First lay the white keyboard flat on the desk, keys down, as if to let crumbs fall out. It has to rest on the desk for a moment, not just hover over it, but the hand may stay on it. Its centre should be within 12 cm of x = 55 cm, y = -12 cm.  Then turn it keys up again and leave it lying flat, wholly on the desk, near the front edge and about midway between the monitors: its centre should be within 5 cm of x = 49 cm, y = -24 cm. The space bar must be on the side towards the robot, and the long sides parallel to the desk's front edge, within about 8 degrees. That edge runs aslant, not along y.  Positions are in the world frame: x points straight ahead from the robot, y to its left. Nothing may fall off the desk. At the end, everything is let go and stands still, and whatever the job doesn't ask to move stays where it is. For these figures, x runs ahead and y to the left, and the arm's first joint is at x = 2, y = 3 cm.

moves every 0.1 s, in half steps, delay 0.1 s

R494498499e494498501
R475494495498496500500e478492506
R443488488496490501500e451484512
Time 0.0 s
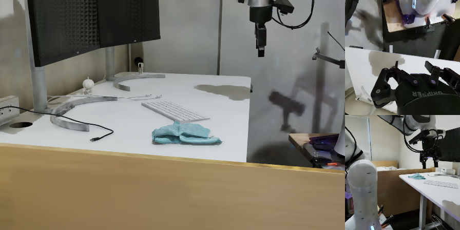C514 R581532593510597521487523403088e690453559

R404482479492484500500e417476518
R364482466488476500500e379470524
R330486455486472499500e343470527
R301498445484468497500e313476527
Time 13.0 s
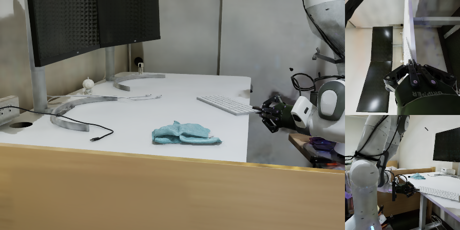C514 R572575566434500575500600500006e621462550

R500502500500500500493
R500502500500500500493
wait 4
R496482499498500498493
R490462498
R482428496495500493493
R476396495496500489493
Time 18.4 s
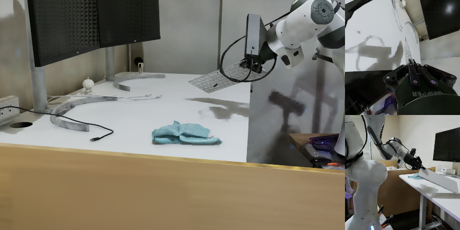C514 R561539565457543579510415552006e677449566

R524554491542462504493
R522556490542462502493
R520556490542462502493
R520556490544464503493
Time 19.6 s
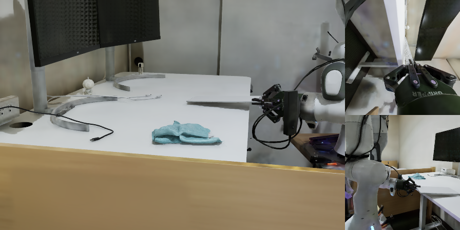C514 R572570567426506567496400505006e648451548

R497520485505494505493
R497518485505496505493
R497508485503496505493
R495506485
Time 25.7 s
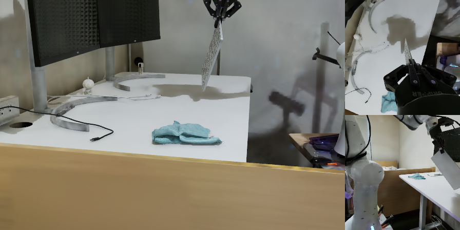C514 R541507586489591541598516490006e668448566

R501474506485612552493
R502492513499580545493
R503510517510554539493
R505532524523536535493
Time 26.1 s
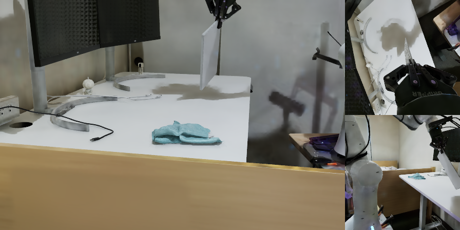C514 R540508586489590542576535445006e668448564

R512544531534528535493
R520548533538524534493
R524546533540522535493
R526542534540522537493
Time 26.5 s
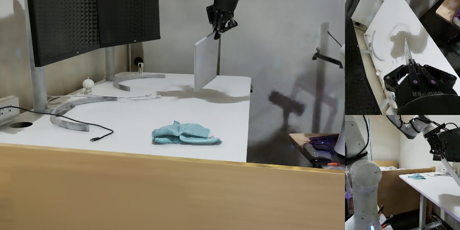C514 R540519589485581557560554440006e668448562

R525540536540520537493
R525538536540520537493
R523538537540520535493
R519538537540522535493
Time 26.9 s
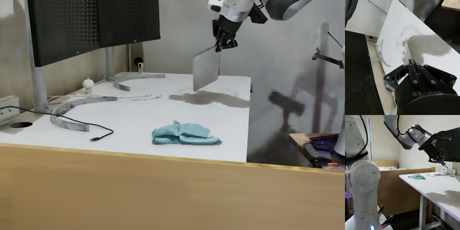C514 R543529592482566573542572445006e667448559

R513540535538522532493
R511542535538522532493
R511540537541524531493
R511538537543526531493
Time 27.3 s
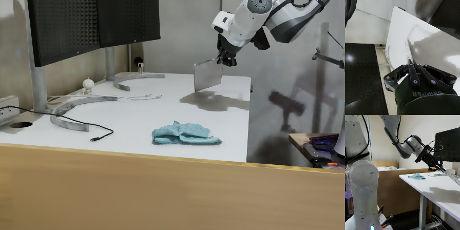C514 R545540595482551584522586453006e660449558

R509538537543526529493
R505542536540524526493
R501542535534518523493
R496534532529514518493
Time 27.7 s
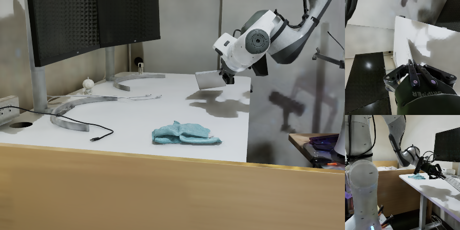C514 R548551598487534593505594466006e646451558

R492520527524512513493
R493512523518510510493
R492506519515506507493
R492500517513504505493
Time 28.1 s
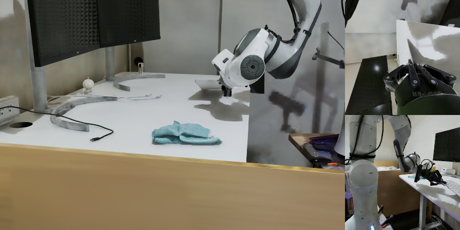C514 R548558600491526596497596473006e635454558

R495496515511504504493
R495490513510502502493
R495490513508502502493
R496490511508500500493
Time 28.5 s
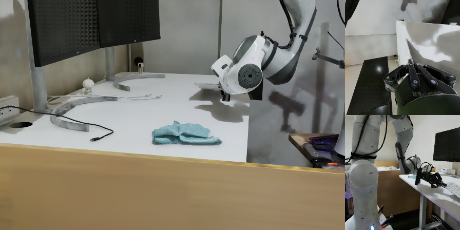C514 R548561601492524597495597475006e630455559

R496492511506500499493
R496492511506500499493
R496490509506500499493
R496488509
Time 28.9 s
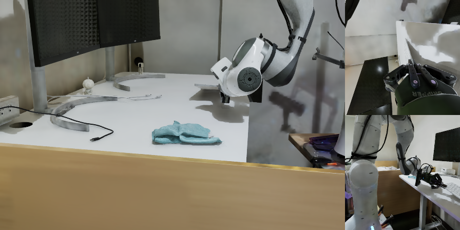C514 R548563601492523597494597476006e629456559

R496486509
R496484507
R496484507
R496484507
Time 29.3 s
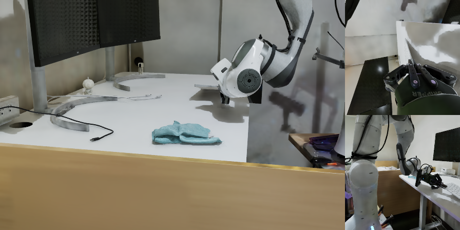C514 R548563601492523597494597477006e628456559

R496484507
R496484507
R497486504
R500490502
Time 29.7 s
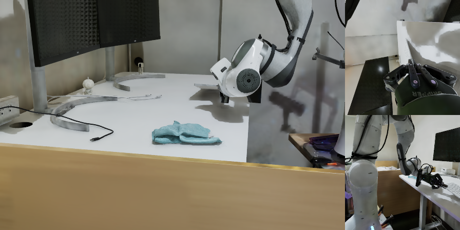C514 R548562602492522597494597478006e628456559

R500492500
R500494500
hold
hold
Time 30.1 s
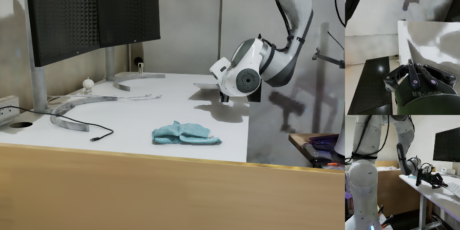C514 R547561602492521597495598478006e628456559

hold
hold
R502498500500500500533
R502498500500500500533
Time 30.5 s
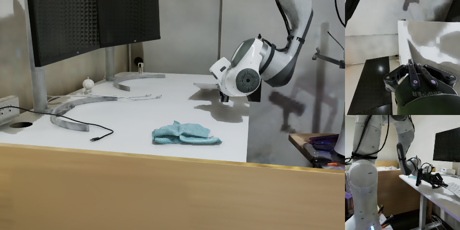C514 R547561602492521597495598479008e628456559

R502498498498500500532
R502502498498500500523
R502504498498500500514
R502506498498500500506
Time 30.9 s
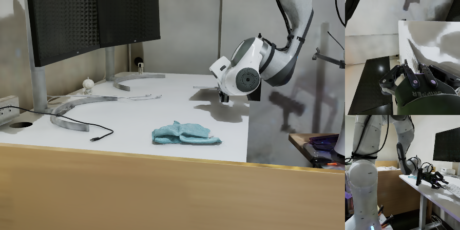C514 R547560603492521598495598479040e629456559

R502506498
R502506498
R502506498
R502506498
R502506498
R502506498
R502506498
R502510498489500502500
R502514500483500503500
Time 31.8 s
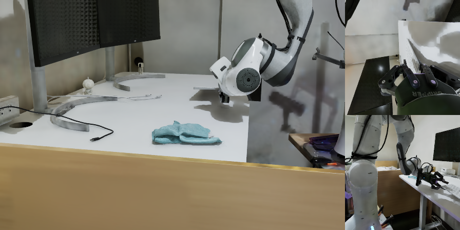C514 R547561602491522597495597478040e629456560

R503520505470502506500
R506524509460502508500
R507524507453502511500
R509524506453502511500
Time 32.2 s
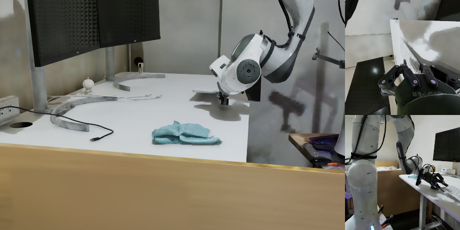C514 R546567601490539592492592460040e633454560

R508518500460502508500
R509516494468502508500
R506510483479502504500
R503506474489502502500
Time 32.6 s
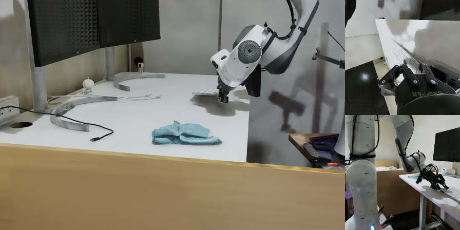C514 R546570600488554583489582444040e640452561

R500500467494502501500
R499496463
R495472456494502501500
R491446453494504501500
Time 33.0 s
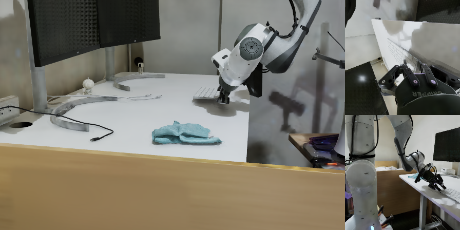C514 R546570595487557581489580442040e642451560

R488416451491504502500
R488396449489504502500
R497420465494504501500
R504448480
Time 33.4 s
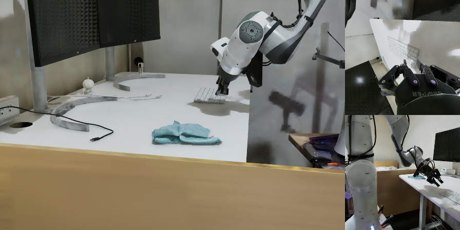C514 R543558588486562577487576437040e648450558

R509480494
R510498500501504496500
R512504502501504496500
R512504502501506496500
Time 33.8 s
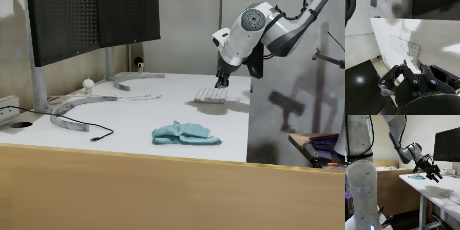C514 R543555587485562577487576436040e651449557

R510504502501504496500
R504502501
hold
hold
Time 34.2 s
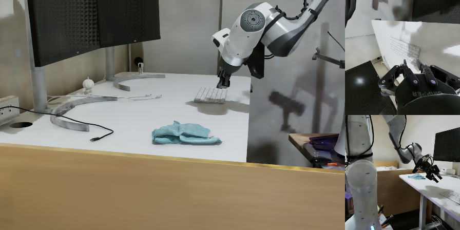C514 R545556587487562578487577437040e651449557

hold
hold
hold
R496500501
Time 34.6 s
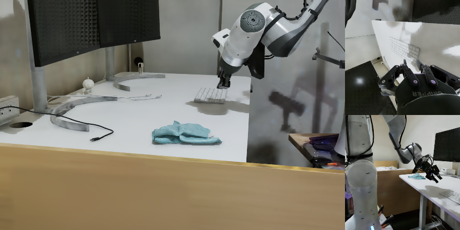C514 R545556587488562578487576437040e651449557

R496500501
hold
hold
hold
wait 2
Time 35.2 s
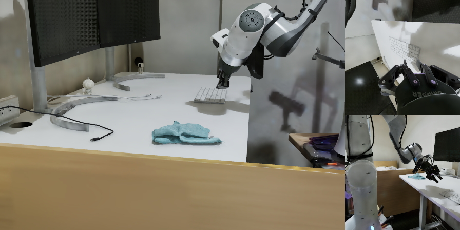C514 R544556587488562577487576437040e651450557

hold
hold
hold
hold
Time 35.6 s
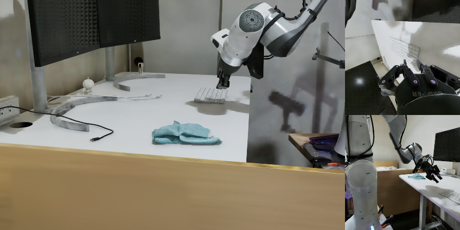C514 R544556587488562577487576437040e651450557

hold
hold
hold
hold
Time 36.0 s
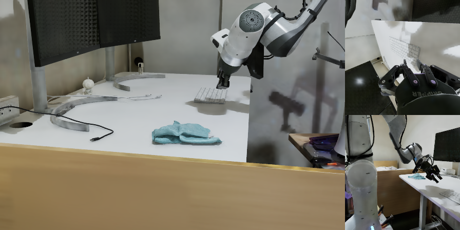C514 R544556587488562577487576437040e651450557

hold
hold
hold
hold
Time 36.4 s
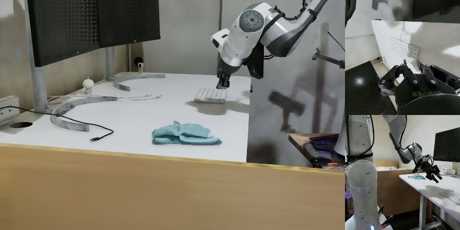C514 R544556587488562577487576437040e651450557

done
